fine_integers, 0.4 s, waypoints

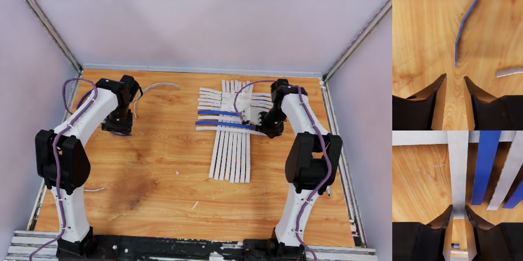R 414 -334 27, -6 14 -99, 99 -11 -8, 14. L 406 230 61, -5 35 -94, 99 11 -1, 24. Camera 49 -48 855, 41 1 -91, 2 -100 0
41447,-33408,2724,-22309,-19964,-715,1413,40555,22978,6146,-19015,-21198,-3277,2378

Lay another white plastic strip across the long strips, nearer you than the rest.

41467,-33409,3341,-22306,-19963,-721,2928,40563,23539,4475,-19170,-21183,-3223,3000
